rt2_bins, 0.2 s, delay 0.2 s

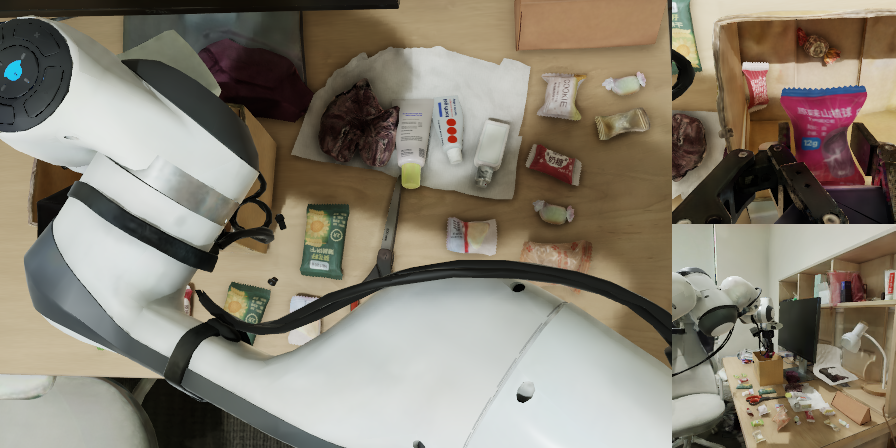R 704 377 171, 13 9 -99, 25 96 12, 50. Camera 469 132 868, 19 12 -97, -14 -98 -15

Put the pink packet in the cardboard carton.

0 128 128 128 128 128 128 110
